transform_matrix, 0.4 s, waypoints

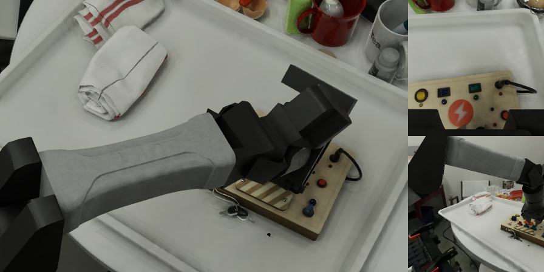R 561 -245 58, 63 1 -77, 1 -100 0, 26. Camera 169 -383 817, 41 31 -86, 60 -80 0
matrix: 0.773 0.010 0.635 0.561 0.005 -1.000 0.010 -0.245 0.635 -0.005 -0.773 0.058; gripper: 0.026

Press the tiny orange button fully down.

matrix: 0.770 -0.003 0.639 0.560 -0.008 -1.000 0.004 -0.249 0.638 -0.008 -0.770 0.062
